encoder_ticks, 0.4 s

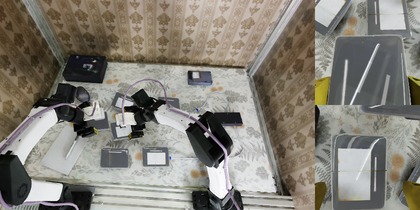R joints 41 116 81 -24 -27 -61, 308 75 84, 3 64 -77, 93 26 26, 93. L joints -8 83 61 -51 20 69, 300 217 135, 24 -37 -90, -95 -26 -15, 83. Camera -83 -50 884, 53 -1 -85, 0 -100 1
2509,3364,2964,1774,1742,1352,93,1953,2995,2743,1473,2280,2828,83

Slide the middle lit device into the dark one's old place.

2509,3410,2962,1788,1724,1360,93,1953,2995,2743,1473,2280,2828,43
